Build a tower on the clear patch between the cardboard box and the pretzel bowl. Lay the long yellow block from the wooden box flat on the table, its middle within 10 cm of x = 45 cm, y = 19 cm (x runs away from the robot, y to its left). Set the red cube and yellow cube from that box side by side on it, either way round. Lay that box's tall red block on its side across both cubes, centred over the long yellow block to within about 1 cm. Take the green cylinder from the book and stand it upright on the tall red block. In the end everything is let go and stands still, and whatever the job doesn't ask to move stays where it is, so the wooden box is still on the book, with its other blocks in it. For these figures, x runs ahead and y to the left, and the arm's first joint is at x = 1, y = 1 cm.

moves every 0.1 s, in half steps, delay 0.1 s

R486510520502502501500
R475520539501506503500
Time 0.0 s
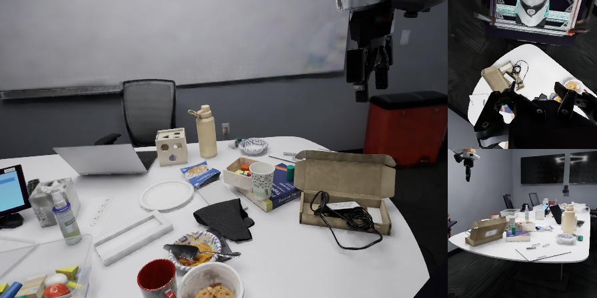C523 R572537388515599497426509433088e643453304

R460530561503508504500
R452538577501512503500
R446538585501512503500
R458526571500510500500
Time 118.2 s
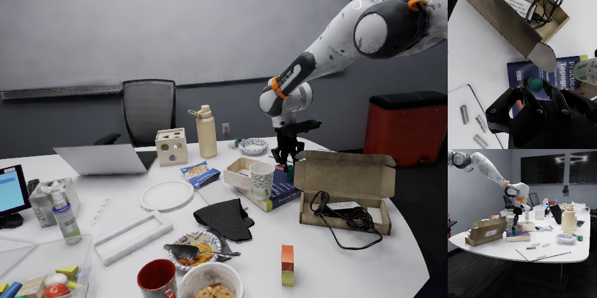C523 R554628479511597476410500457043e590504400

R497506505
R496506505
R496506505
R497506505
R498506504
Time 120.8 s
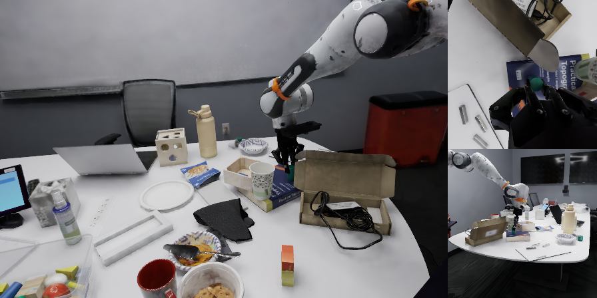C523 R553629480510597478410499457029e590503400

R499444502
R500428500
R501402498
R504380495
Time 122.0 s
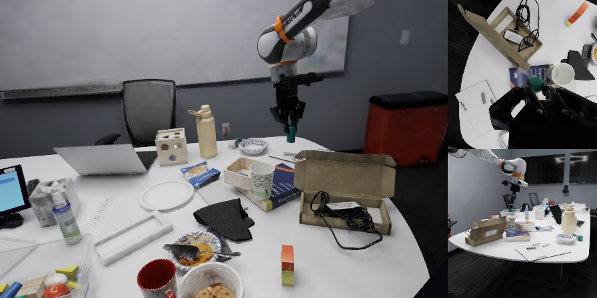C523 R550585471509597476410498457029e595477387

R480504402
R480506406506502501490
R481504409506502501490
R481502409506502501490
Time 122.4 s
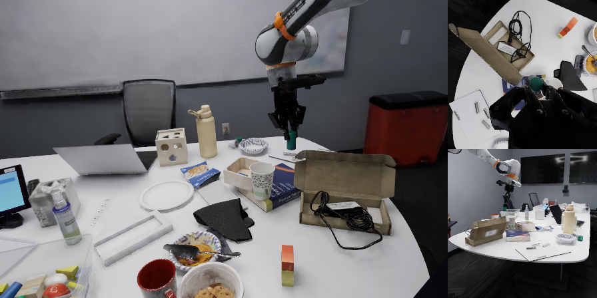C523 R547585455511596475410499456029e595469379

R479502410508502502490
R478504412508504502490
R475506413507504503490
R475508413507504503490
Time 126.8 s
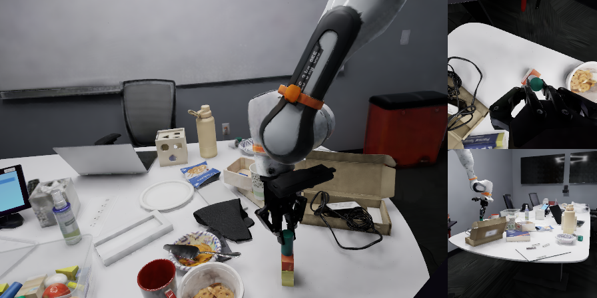C523 R528618378511597477410500457029e585463359

R504496500
R503496499
R503496499
R503496499
R503496499
R503496499
R504500497
R504504495
R504508495
R504512495
R505512498
R505512498
R503510499
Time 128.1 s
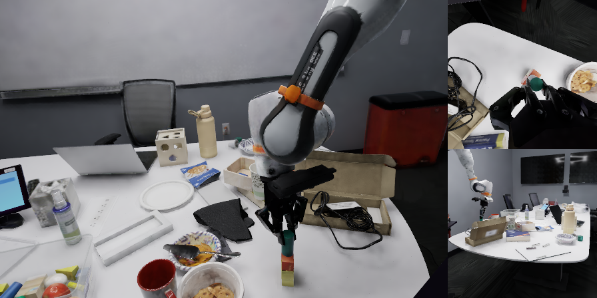C523 R528618378511597477410500457029e585463359

R503510499
R501510498
R501510498
R501510498
R501508498
R501506498
R501506498
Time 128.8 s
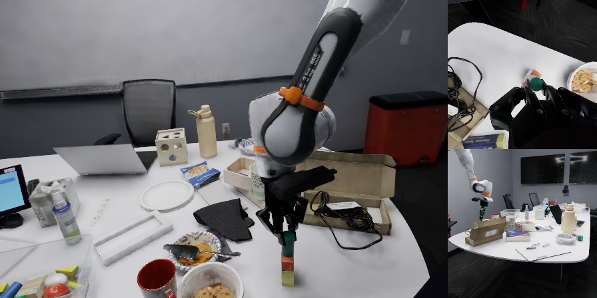C523 R529619378511597477410500457029e585463359

R501506498
R501506498
R501506498
R501506498
R500506500
R501506498
R501506498
R501506498
R500504500500500500522
R501504498500500500522
R501502498500500500522
R500498500500500500513
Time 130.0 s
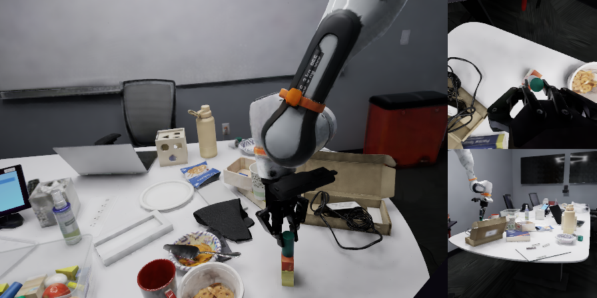C523 R529620377511597477410500457042e585463359

R496488503500500500514
R496484505500500500509
R496468505502500501510
R496454505
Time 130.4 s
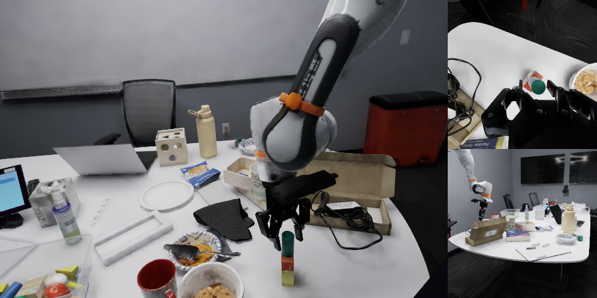C523 R529621377511597477410500457060e584464360

R496434505502500501520
R496416503500500500518
R508388497499500497524
R520366490499500497514
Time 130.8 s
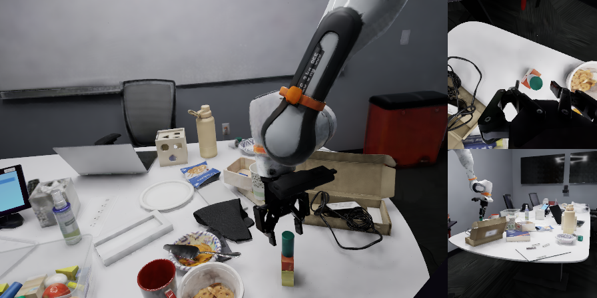C523 R528617378510597478410500457079e586462358

R527370486499500497505
R535382483
R533414482
R527442484
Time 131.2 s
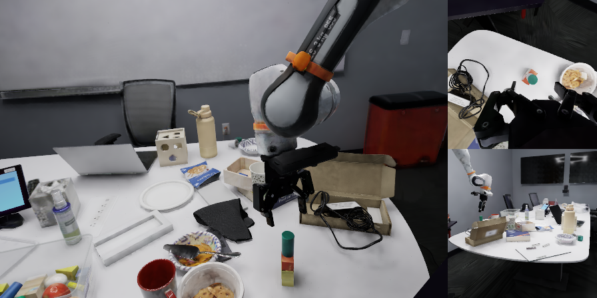C523 R529604378510597478409500458088e594456351

R522462486
R517472488
R510476494
R505482498
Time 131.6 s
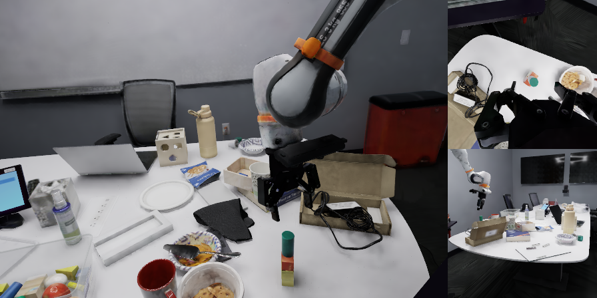C523 R532599376511597477409500458088e598453348

R504488502
R503496504
hold
R499504502
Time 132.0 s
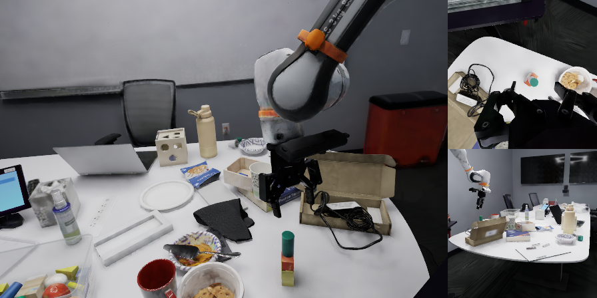C523 R532597376511597477409501458088e599452347

R497504501
R496504500
R497504501
R497504501
R497504501
R497504501
R497504501
R497504501
R497504501
R496502503
R496502503
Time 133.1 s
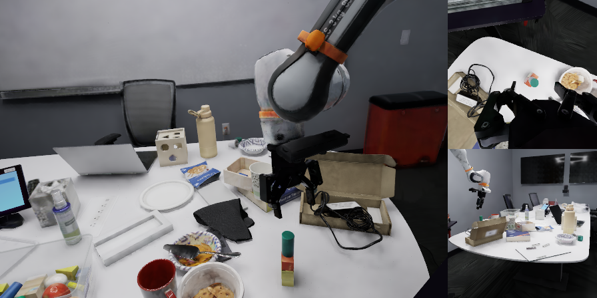C523 R533598376512597477410501457088e599452347

R496500503
R495500502
R494500504
R496500503
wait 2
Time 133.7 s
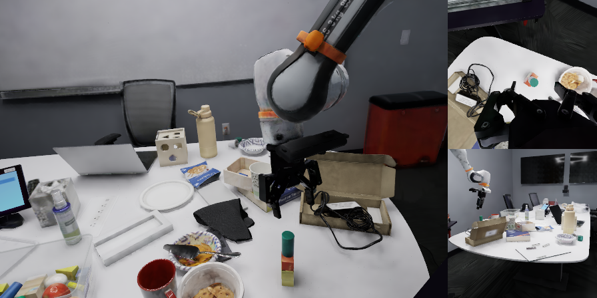C523 R532598376511597477410500457088e599452347

done
